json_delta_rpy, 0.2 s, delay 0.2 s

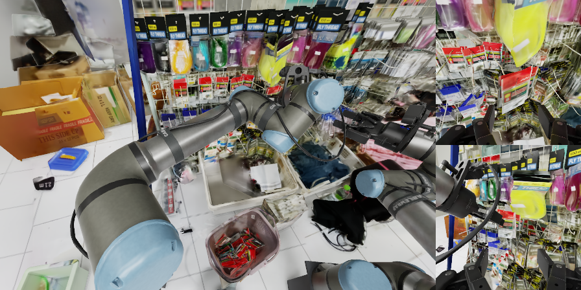R 410 -302 897, 67 73 -13, 74 -67 0, 72. L 521 -109 877, 82 8 -57, 10 -99 0, 64. Camera -83 75 1274, 66 3 -75, 8 -100 2

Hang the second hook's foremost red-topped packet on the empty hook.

{"right": {"grip": 0.83}, "left": {"position": {"x": -1.5, "y": -0.1, "z": 1.2}, "rotation": {"roll": -0.1, "pitch": -0.1, "yaw": 0.0}, "grip": 0.74}}
